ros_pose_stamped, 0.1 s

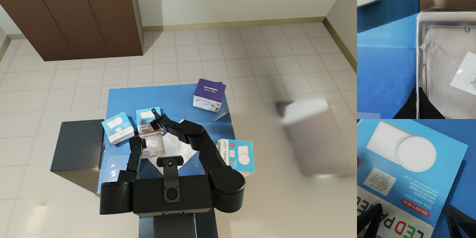R 594 92 51, 54 33 -77, 56 -83 3, 79. L 411 217 29, 19 4 -98, 15 -99 -1, 3. Camera -139 -20 1330, 50 -3 -87, -7 -100 -1
right_pose: {position: {x: 0.5940, y: 0.0924, z: 0.0511}, orientation: {x: -0.899, y: -0.281, z: -0.326, w: 0.084}}
right_gripper: {position: 0.0793}
left_pose: {position: {x: 0.4112, y: 0.2166, z: 0.0294}, orientation: {x: -0.993, y: -0.073, z: -0.097, w: 0.012}}
left_gripper: {position: 0.0028}

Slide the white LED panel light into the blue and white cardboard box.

right_pose: {position: {x: 0.5852, y: 0.0878, z: 0.0383}, orientation: {x: -0.902, y: -0.283, z: -0.314, w: 0.082}}
right_gripper: {position: 0.0801}
left_pose: {position: {x: 0.4355, y: 0.2084, z: 0.0409}, orientation: {x: -0.993, y: -0.068, z: -0.101, w: 0.006}}
left_gripper: {position: 0.0000}
